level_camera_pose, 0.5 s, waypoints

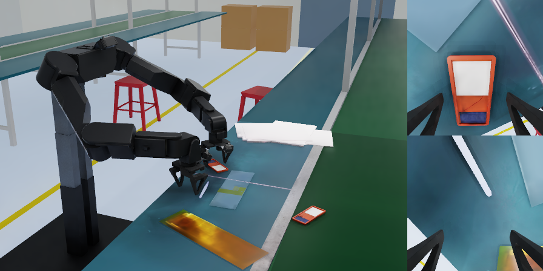R -53 745 1512, 0 100 1, 70 1 -72, 83. L 48 769 1789, 0 100 0, -88 0 -48, 83. Base. Camera 793, 0 34 94, 100 0 0
R487686628500600501570501428083 L512692697500600500412500452083 B500500500

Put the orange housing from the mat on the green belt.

R487686628500600502570501429084 L511694696500600498412499453083 B500500499
